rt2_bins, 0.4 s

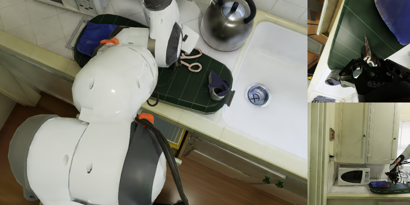R 597 -105 91, 3 -18 -98, 94 34 -3, 42. Camera 171 -82 997, 28 3 -96, 12 -99 0

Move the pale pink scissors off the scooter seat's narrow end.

0 128 128 128 128 127 129 133
